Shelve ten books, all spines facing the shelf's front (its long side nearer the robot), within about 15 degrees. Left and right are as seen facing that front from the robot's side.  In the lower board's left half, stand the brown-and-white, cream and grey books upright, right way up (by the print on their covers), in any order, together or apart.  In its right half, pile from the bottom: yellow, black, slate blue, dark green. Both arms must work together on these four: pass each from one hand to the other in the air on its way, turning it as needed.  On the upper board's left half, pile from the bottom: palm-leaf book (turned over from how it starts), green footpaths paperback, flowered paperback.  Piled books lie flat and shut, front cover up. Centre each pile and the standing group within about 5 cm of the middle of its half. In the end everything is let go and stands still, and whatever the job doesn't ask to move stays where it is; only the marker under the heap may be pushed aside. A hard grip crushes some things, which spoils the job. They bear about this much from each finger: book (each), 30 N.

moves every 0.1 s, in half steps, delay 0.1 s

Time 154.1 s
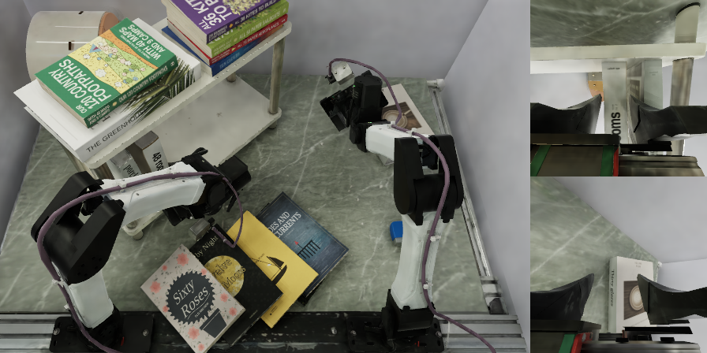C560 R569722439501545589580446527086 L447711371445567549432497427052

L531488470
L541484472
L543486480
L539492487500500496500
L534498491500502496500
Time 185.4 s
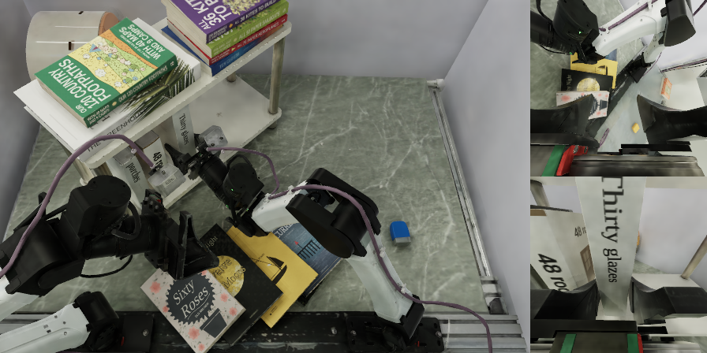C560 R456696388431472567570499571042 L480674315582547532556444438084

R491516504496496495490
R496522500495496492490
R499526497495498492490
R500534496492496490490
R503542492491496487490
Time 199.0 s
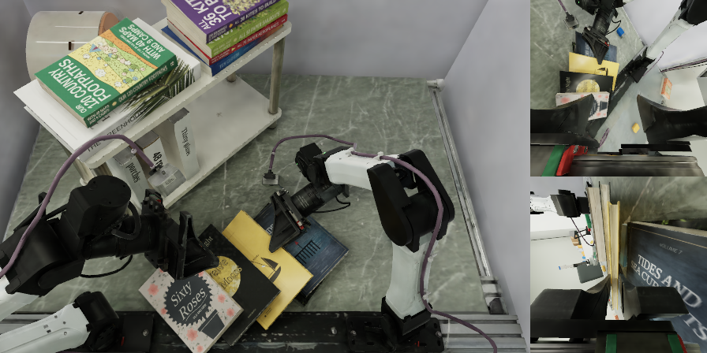C560 R510725334422544455533589530013 L480674315582547532556445438084

R493504500
R496502500
R496500500
hold
hold
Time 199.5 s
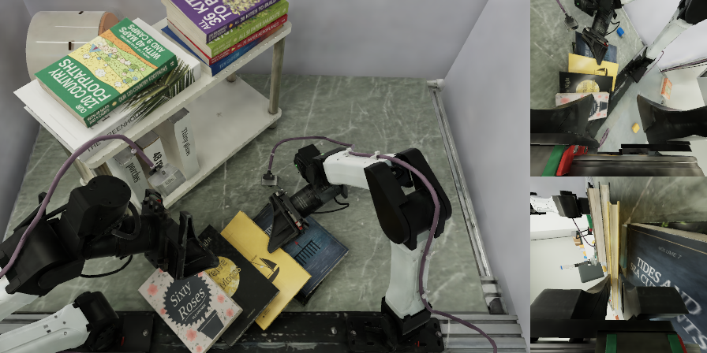C560 R509726334421542455532590529013 L480674315582547532556445438084

hold
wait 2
R511494505500498500490 L500496504513508499500
R521488508499496497490 L497494508524516499500
R531480515498496496490 L496492514540522497492
R541472518499496494490 L498488515548528495492
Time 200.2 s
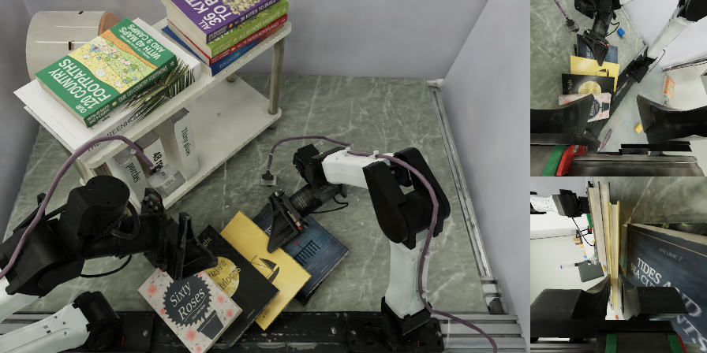C560 R509726334422542453531590529013 L479674316583546533555448434084

R550464526499498494490 L498488515554530493487
R554458534497500493490 L498486515556532493492
R557450538496500495490 L498486515558532494488
R558446539494500494490 L499486513561532493493
R564440537493502493490 L501484513561534493489
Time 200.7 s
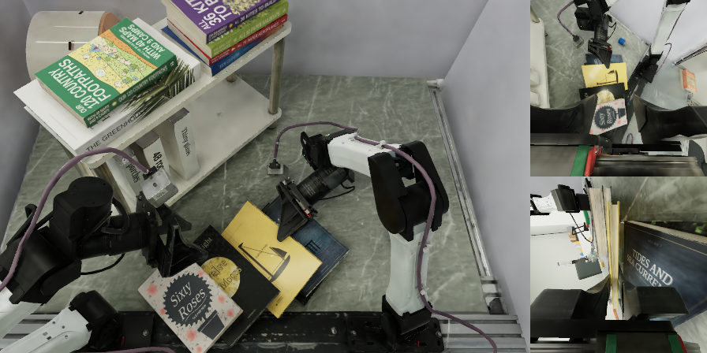C560 R515722341425546453533588533013 L477675320587535535545469416066

R567436537489504491490 L501484510561534493493
R552422537487510494490 L503484511560532495488
R532406536484518499490 L505484508558530494492
R518410528485518502490 L506484501548528495495
R497410512480528506490 L505484503550526496495
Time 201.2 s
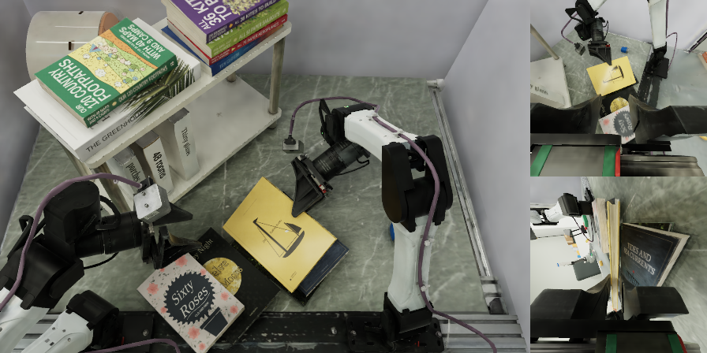C560 R523713353424550458536586537013 L476675324592522531532500405050

R482408498476538511490 L504484505553528495500
R466402486471548517490 L503490507557528495500
R459394479472552522490 L503492507560528495500
R456388480470550529490 L505490503561530496500
R457392485470548533490 L503488502563530497500
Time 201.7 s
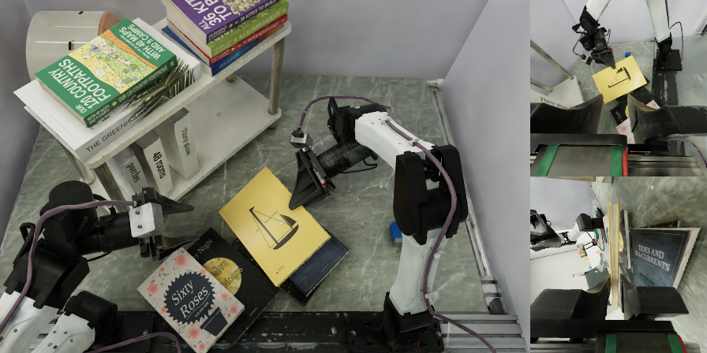C560 R519705350415544470540590519013 L475676327596513526522528406046

R467398484466544535490 L503486502563530497500
R476400482467540538490 L502490501563530497500
R486394484468536539490 L501494498561530496500
R493390484471530539490 L501496498560530498500
R501388484474526538490 L501498498560530498500
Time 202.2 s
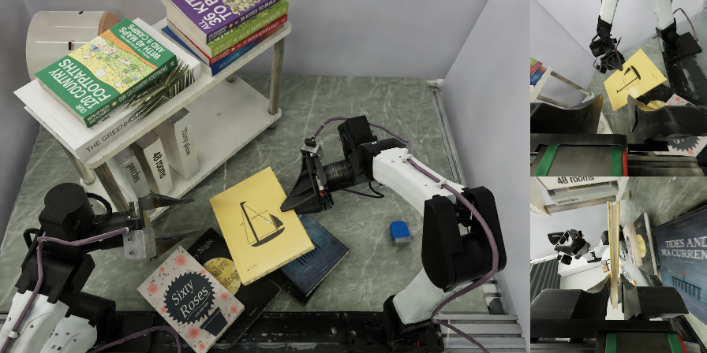C560 R515696344406532485533594493013 L475675330598504518513556418046

R507392481474522538490 L500498496559528499500
R513398475475520536490 L499504497559526499500
R516400475478520536490 L498504496559526499500
R515402472481520535490 L500504500559522499500
R514406473486520534490 L502504504555518499500
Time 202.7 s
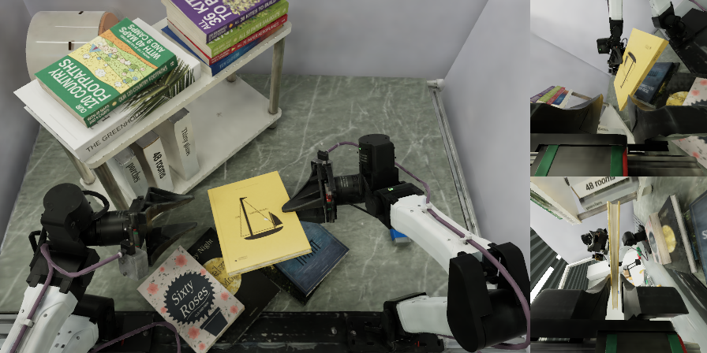C560 R515686338401515496515594470013 L474676331600500507504581442046

R511418483492516528490 L503504502543514499500
R506438487499512521490 L506504499527510498500
R504456490503508514490 L507508497514508500500
R502474489505508510490 L508512495504508500500
R503482492507508507490 L508516495497508501500
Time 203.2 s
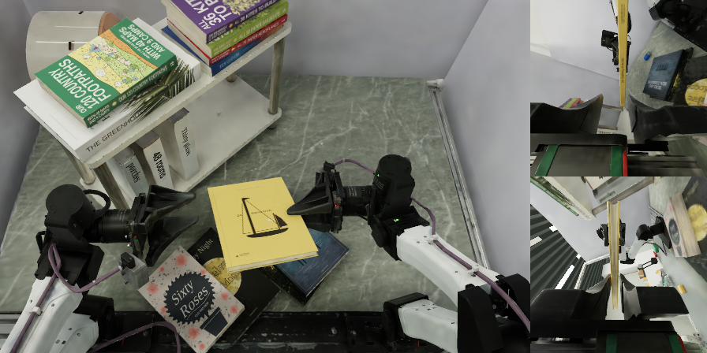C560 R516679332400503499504591458013 L475675333600498501502593463046

R503484495507510507490 L510518495493508503500
R502484497510510506490 L509520494492508502500
R502486497510510506490 L510520492491508504500
R501486498510510506490 L508518495489506503500
R503484507511512505490 L508518495489506503500
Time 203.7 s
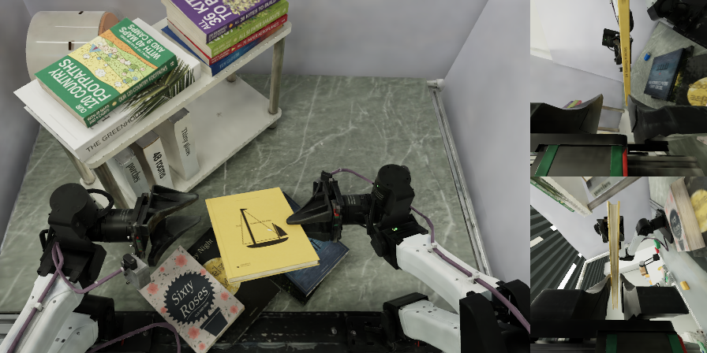C560 R516680328400503497504590456013 L476676332600498499501594465046

R503480511513514506490 L505516496487506501500
R504478517513514506490 L504514498489504503500
R504480517513514506490 L502514497490504501500
R503482518511514505490 L503514495489504503500
R503482518511514505490 L503512495489504503500
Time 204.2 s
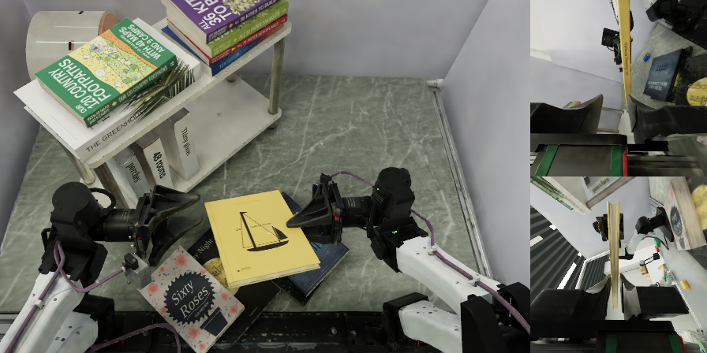C560 R516680327400502496504590456013 L476677332600498498501593464046

R502484515511514505490 L503510495492504502500
R501486513510510504490 L500506496494502501500
R501492513506508501490
R501498510
R502500508 L501496498
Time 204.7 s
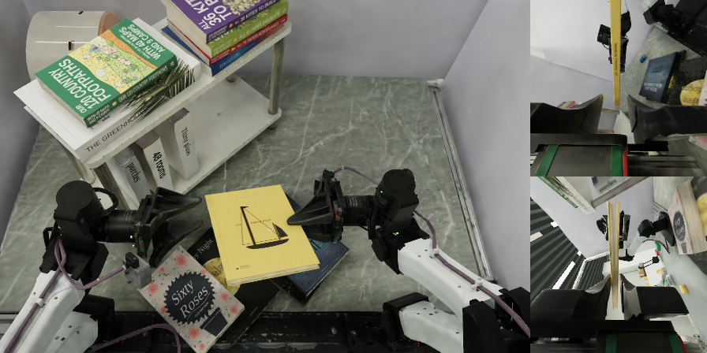C560 R516678328400500499501592461013 L477679332600499497499591459046

R501500506 L500494500
L500494500
L500494500
L500494500
L500494500
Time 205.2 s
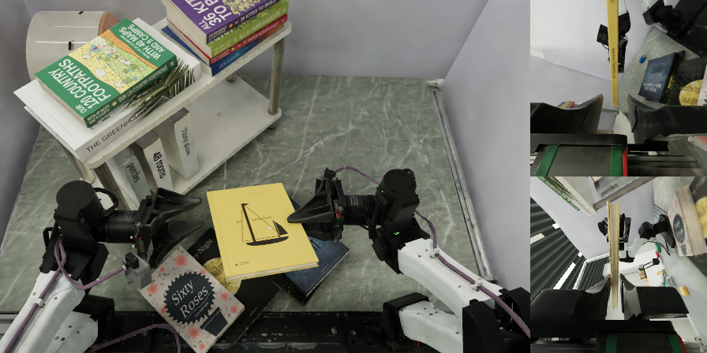C560 R516678328400500501500592460013 L477679332600499497499591459046

L499496502
L499496502
L499496502
L499496502
hold
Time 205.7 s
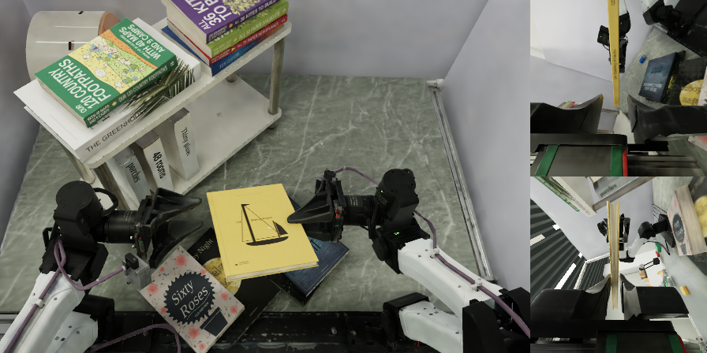C560 R516678328400501501500591460013 L477679332600499497499592460046

hold
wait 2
R500496500 L517496511504494498500
R499496502 L531492519505490496500
R499496502 L529492521507488497500
L528498527501486498500
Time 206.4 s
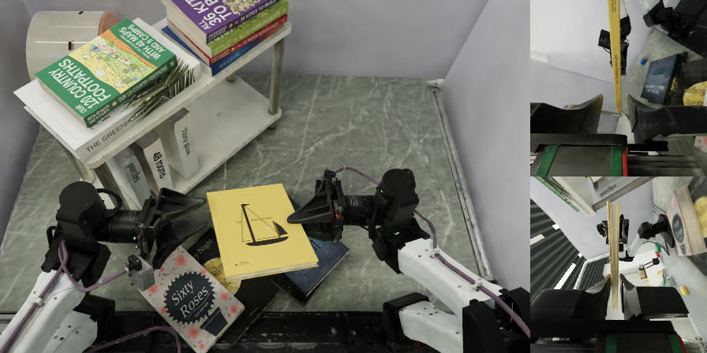C560 R516678329400501501500592460013 L480678331600499494499593463046

L522498528501484498500
L526498523501486498500
L523494519502488497500
L517492518504490498500
L513492513502494497500
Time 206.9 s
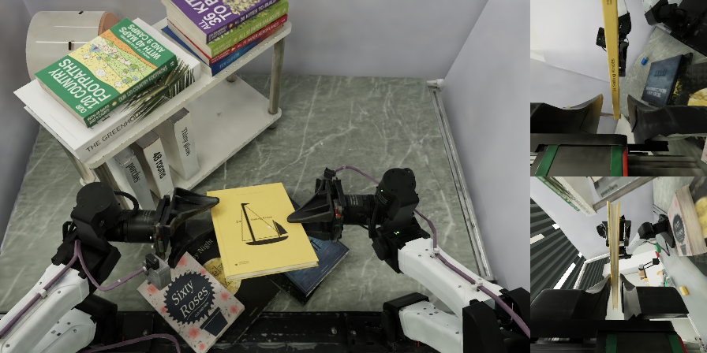C560 R516678329400501501500592460013 L485679332600499497500592462046

L512496507
L515496502501500498500
L512496503
L506496506500498500490
L502494508501494498490
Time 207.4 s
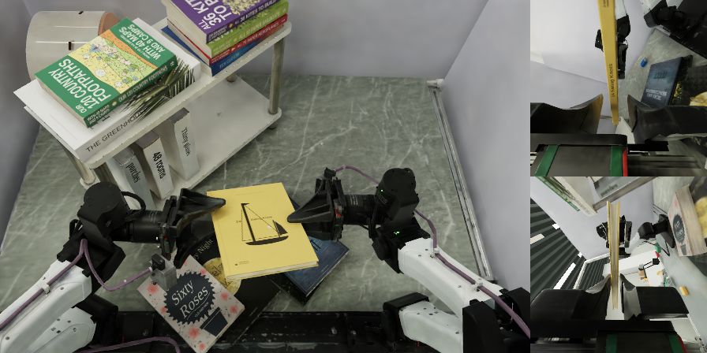C560 R516678329400501501500592460013 L487679331600499495499592461045

L501492510502494497481
L499496509501494498481
L501498510501494498481
L500498507501496498484
L500498504501496498487
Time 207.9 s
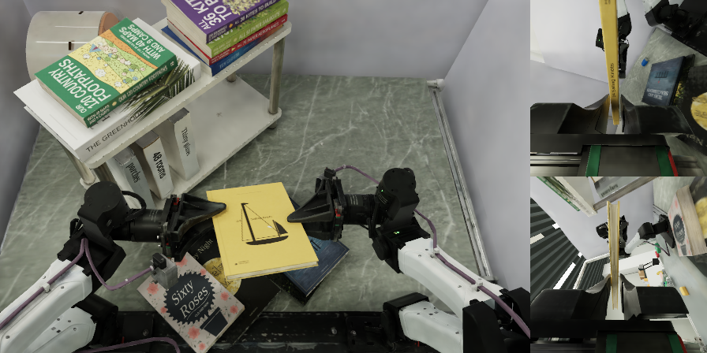C560 R516678329400501501500592461013 L487679332600499496499592462015

L501498503501498498489
R501504498 L501498503501498498494
R501504498 L501500503500498500494
R501504498 L499498502501498498494
R498504499
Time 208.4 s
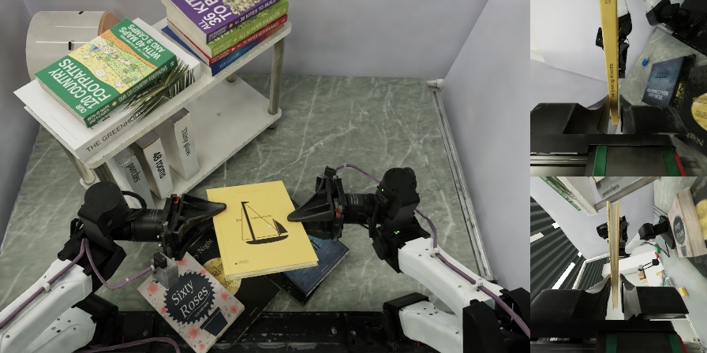C560 R516677329400500502500592462013 L488678332600499496500592462013

R499504497
R498504499
R499504497
R498504499
hold
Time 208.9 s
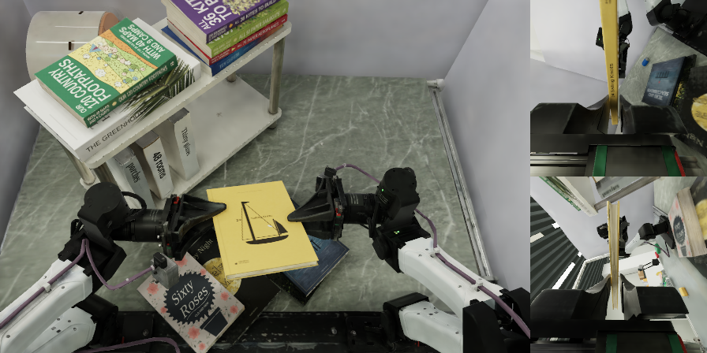C560 R516677329400500502500592462013 L488678332600498497500592461013

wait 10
R501502498497500501530
R502502497497498501530
R524506489498492499526
R543510480500486500500 L501496494
R565518494489494498500 L503492488503508499490
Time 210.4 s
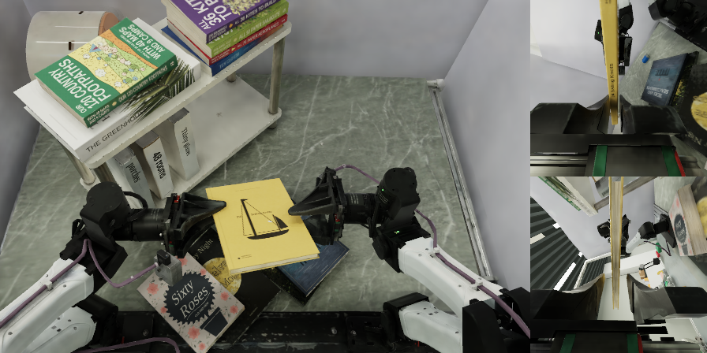C560 R517677329400500501500592460042 L487680334600499500501591459013

R578528507480502497500 L501492487503508499490
R560522502482502498500 L502492489503506499490
R539488482495502497513 L502492489503506499490
R522454464508502498513 L502492489503506499490
R519424458521506497510 L500492493
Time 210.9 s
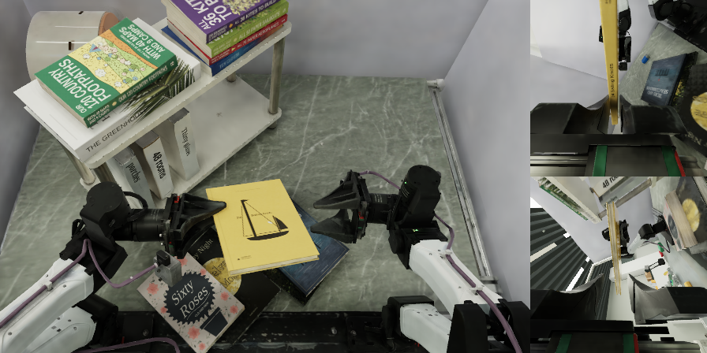C560 R528678331400502506498588452054 L488680334600499499500592460013

R518410459527510498514 L500492496
R514418459521512497513 L500494500
R511428455517512496509 L502494501
R508446468509510496500 L501494503
R507446466512512496513 L501494503
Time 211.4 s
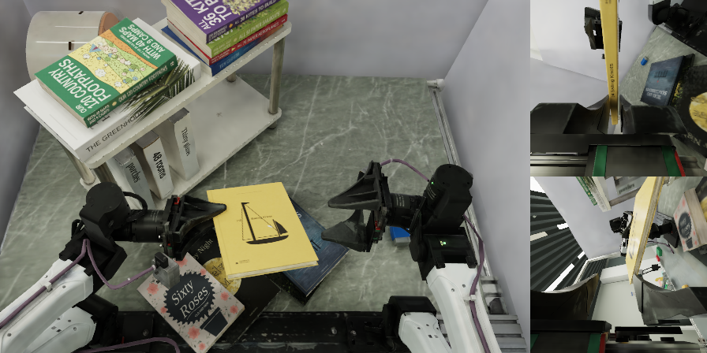C560 R530662323401501512497595470068 L488680333600499497500592460013

R506446464512514496513 L500494504
R508436458515516495509 L500496504
R505448465514514497500
R503448464521512497506 L499506513496492502490
R502450466524510496506 L496514526493484503490
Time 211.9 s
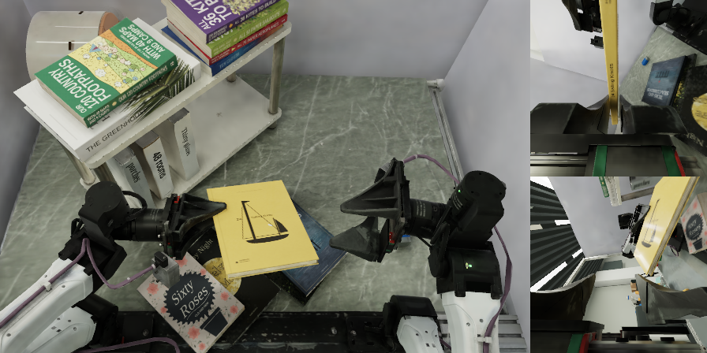C560 R531650315402501519497598481081 L488679333600499497500592461013

R502458478518508497505 L503518544487470509490
R502470482518506497500 L510522560484458514490
R500492493508504498500 L519522568481450519490
R501500498506504499500 L520522574480446521490
L514522575481442523490
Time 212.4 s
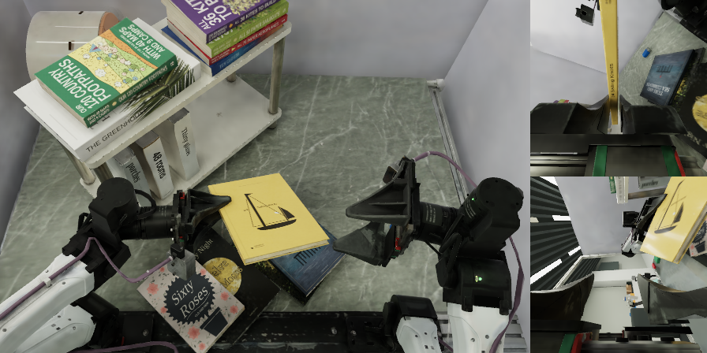C560 R531644311402500521497599488086 L491681338599505510500589455013

L510520575481438523490
L508514571483438523490
L505508567485438521490
L502504565486438519490
L501498562488436519490
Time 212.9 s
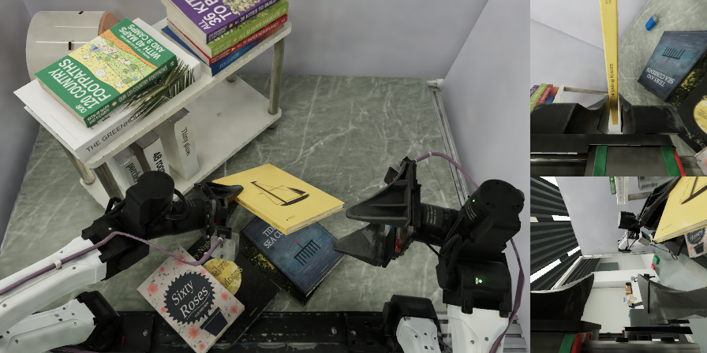C560 R532644311403500523498599490086 L496686348588528538498583444013

L500494557490436515490
L500492552492436514490
L498492548494436513490
L497490546494436513490
L497492543497436512490
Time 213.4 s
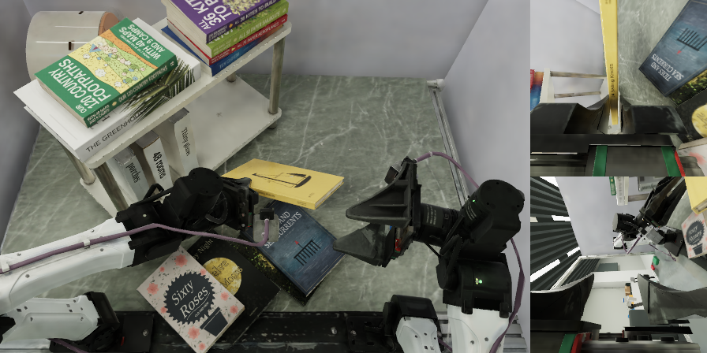C560 R532644311403500523498600490086 L500688353570543557501579439013

L497494538497434512490
L493498534500434512490
L493502531501432513490
L486504529503432514490
L483506527507432516490
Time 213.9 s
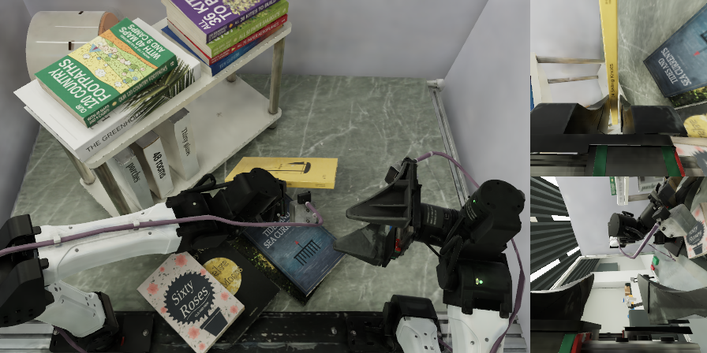C560 R532644311403500523498600491086 L505690358542554573509577437013

L480508525508432517490
L475512522512432519490
L470516521515432521490
L466518521518432523490
L459518524522432525490
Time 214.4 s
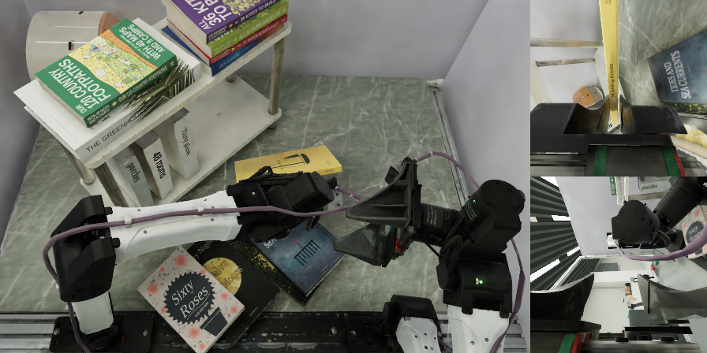C560 R532644311403500523498600491086 L510695361515558580519578440013

L453516527522434528490
L450508530525444525490
L446498530524454522490
L445488527524466522490
L448478531523472519490
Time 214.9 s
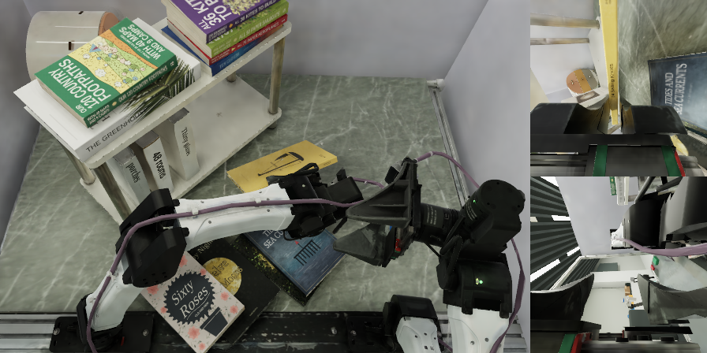C560 R532644311403500523498600491086 L511703365489557581527580447013

L450474535523474519490
L453476534523476519490
L455478531522478521490
L457478527522482521490
L457476527522484521490
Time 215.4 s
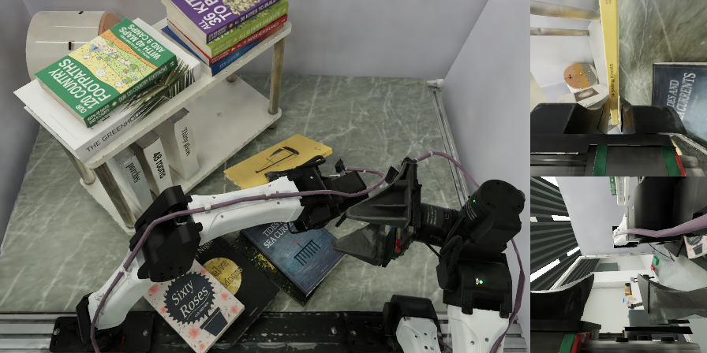C560 R532644311403500523498600491086 L511705368482556581532581451013

L457472523522486521490
L457468520522488521490
L458468518521488520490
L456468517521488520490
L458468518521488520490
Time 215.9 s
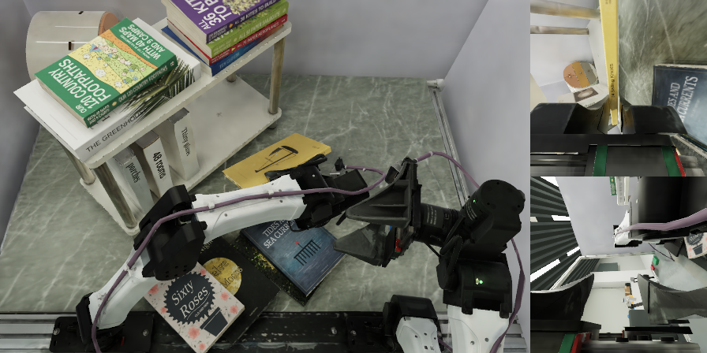C560 R532644311403500523498600491086 L511705369480556580532581451013

L458470518521488520490
L461472518521490520490
L470474514518492516490
L479474511519496512490
L487480506514498508490
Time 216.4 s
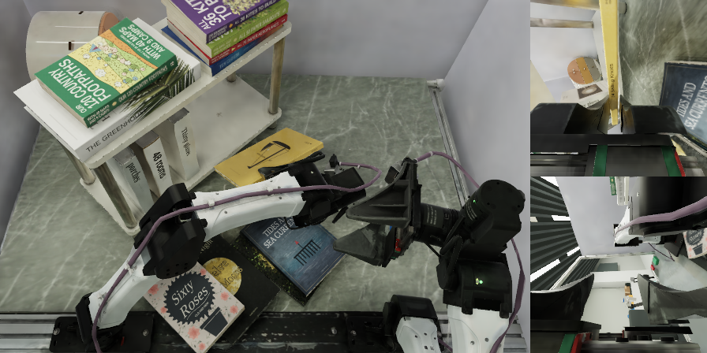C560 R532644311403500523498600491086 L507704371474552581529585456013

L493486503510498506490
L496490502507500504490
L498494499
hold
hold
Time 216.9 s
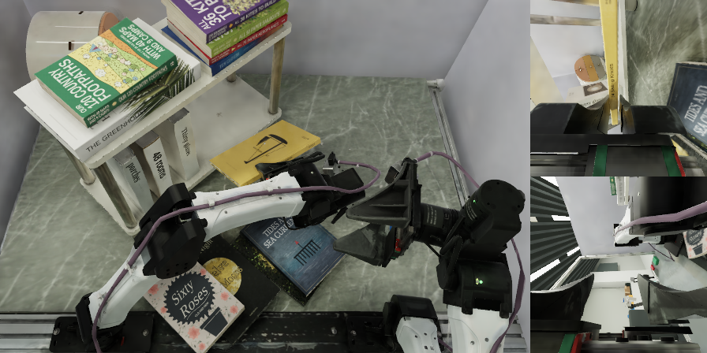C560 R532644311403500523498600491086 L505701372471546584527588461013

hold
L504500498
L504500498
hold
hold
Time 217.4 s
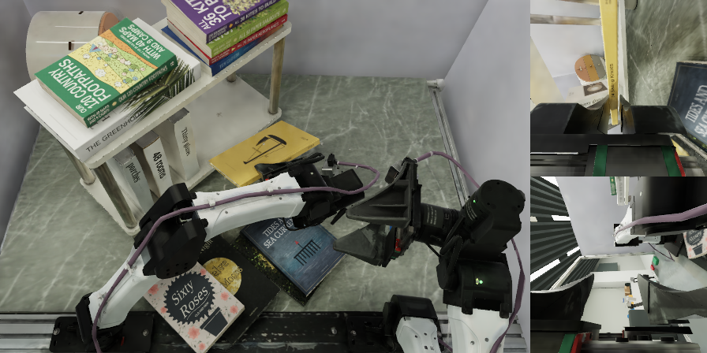C560 R532644311403500523498600491086 L505702372471546584526588461013

hold
hold
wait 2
L491500511498494499490
L482502524496490500490
L476504535496486500490
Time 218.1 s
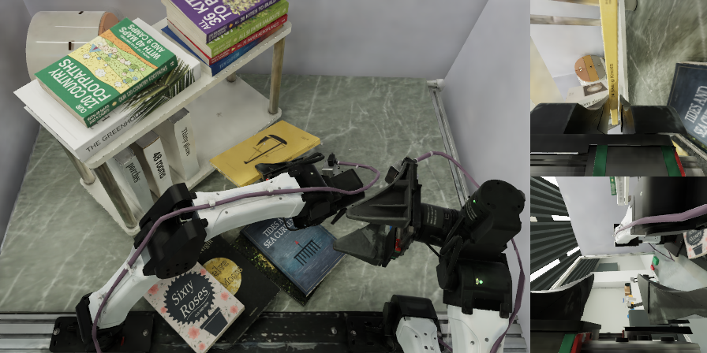C560 R532644311403500523498600491086 L505701372471546584527588461013

L470506548496482500490
L461518563494476501490
L455526569492474505490
L462526580496480500490
L468524586498486496490
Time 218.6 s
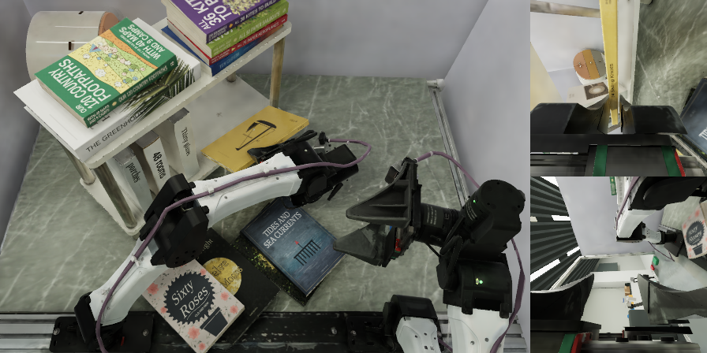C560 R532644311403500523498600491086 L500700382463546581532588465013

L479518567499494494490
L476516565500498493490
L469520565
L473520551498504496490
L459504559497504493490
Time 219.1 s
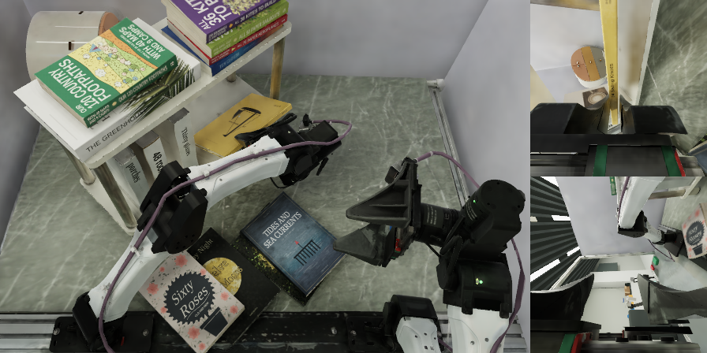C560 R532644311403500523498600491086 L492705394457545578531589466013

L457482565501504487490
L469474554502504485490
L466480554502502485490
L465490552502502485490
L472504544500504486490
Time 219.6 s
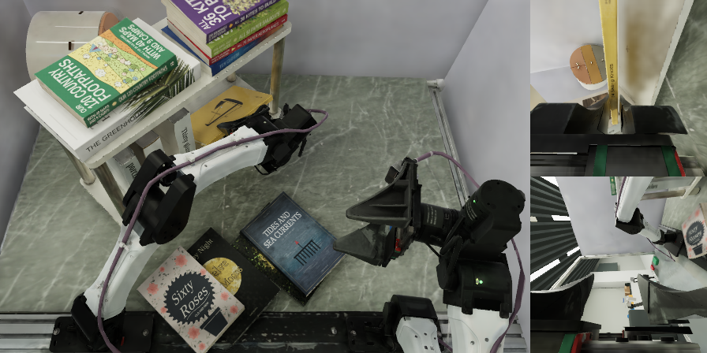C560 R532644311403500523498600491086 L482706403454544577530589466013

L477508537501502484490
L490506531503502483490
L500510523501504484490
L503514514499506487504
L504516509496506488500
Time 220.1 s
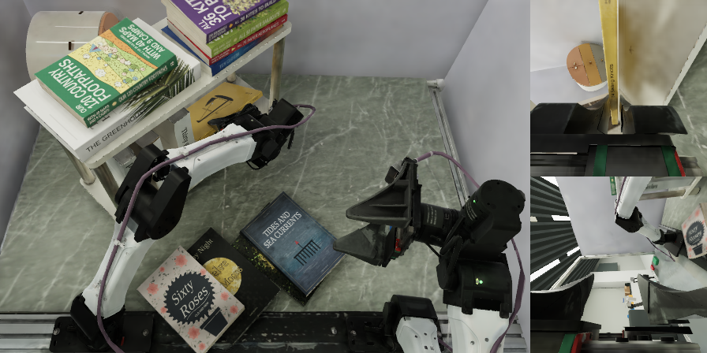C560 R532644311403500523498600491086 L477709407453544577531590468013

L501508510495506490516
L497498512492506490515
L498492515496506488529
L501488517499504483517
L509506513499504483512
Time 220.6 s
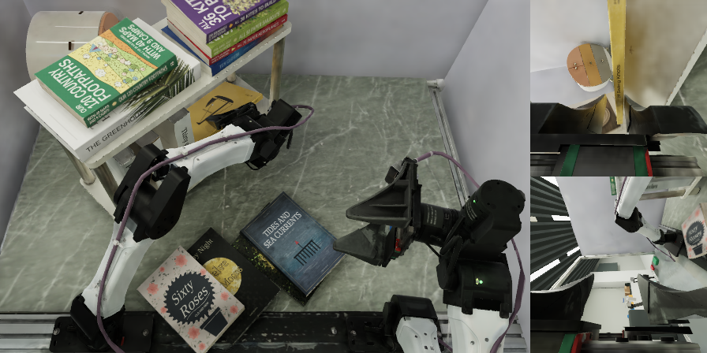C560 R532644311403500523498600491086 L476709408453543577530590468038

L517528506499504483500
L523556498493506484500
L525580490489508484500
L524586484475508475500
L522584483462508467500
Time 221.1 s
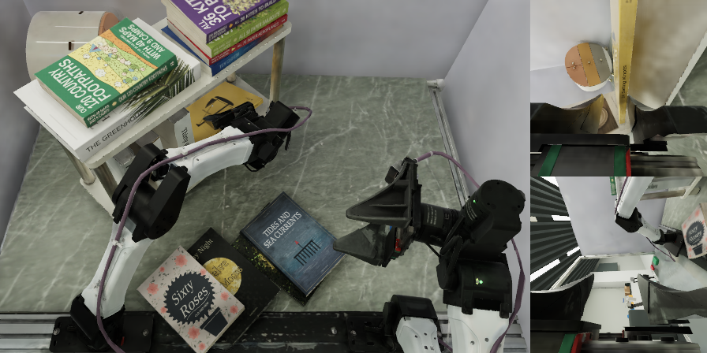C560 R532644311403500523498600491086 L475712407453544576531589468044

L525560490461504457500
L528540494465502454500
L532532490472500461500
L534538479476500474500
L538546469478502482500
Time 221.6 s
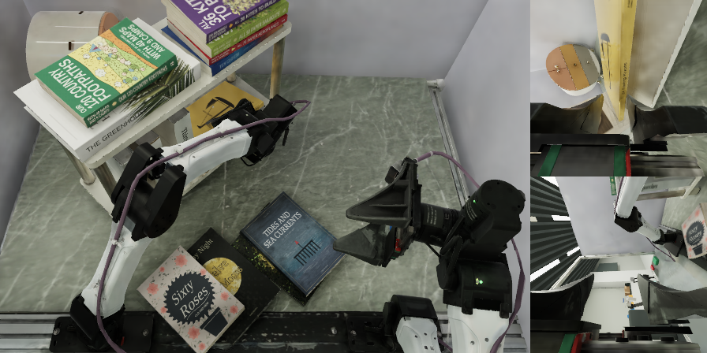C560 R532644311403500523498600491086 L478713406460557572544580460044

L537546471481504486500
L539548475481504486500
L542546479482506487500
L539544482484506488500
L539548479484506488500
